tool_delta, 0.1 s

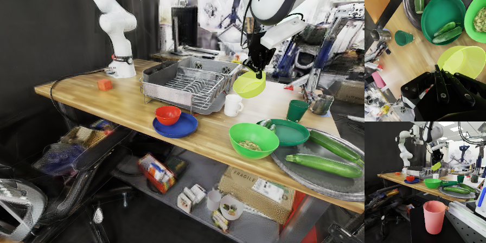R 293 196 646, 33 93 18, -83 37 -41, 4. Camera 412, 2 53 84, 100 -3 0

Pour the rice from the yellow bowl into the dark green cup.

R497559511461488502496
